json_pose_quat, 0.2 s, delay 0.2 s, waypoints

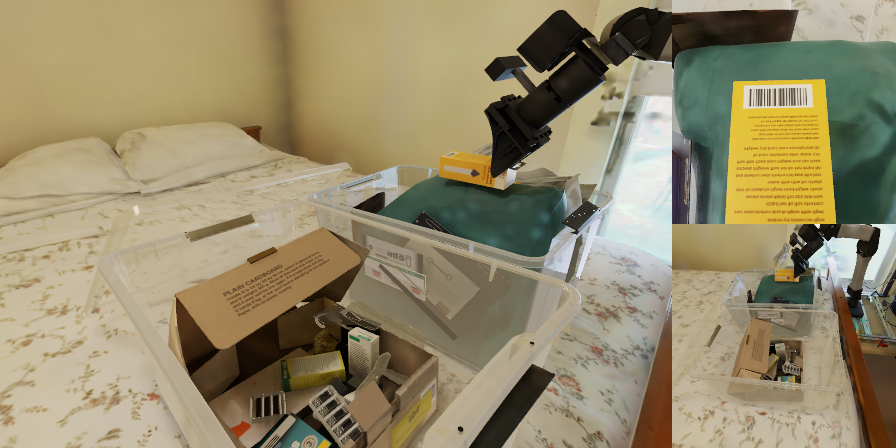R 377 127 265, 69 2 -73, 6 -100 3, 39. Camera 106 770 445, 68 -61 -41, -67 -74 -1
{"arm": {"position": [0.377, 0.127, 0.265], "rotation": [0.004, 0.929, 0.036, 0.369], "gripper": 0.039}}

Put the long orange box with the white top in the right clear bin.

{"arm": {"position": [0.373, 0.112, 0.252], "rotation": [0.001, 0.925, 0.002, 0.380], "gripper": 0.029}}
